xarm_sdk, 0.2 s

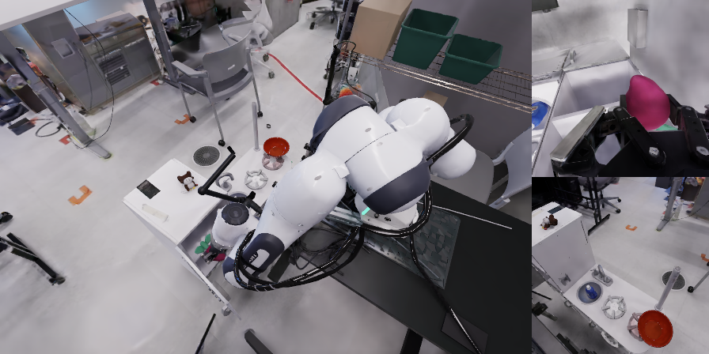R 369 485 280, 25 17 -95, 9 98 20, 51. Camera 46 609 1172, 35 -46 -81, -80 -61 0
arm.set_servo_cartesian([368.6, 484.9, 280.2, 168.1, 13.2, 172.0])
arm.set_gripper_position(490)

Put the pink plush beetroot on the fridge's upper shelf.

arm.set_servo_cartesian([405.1, 478.8, 248.5, 165.7, 18.7, 165.9])
arm.set_gripper_position(99)
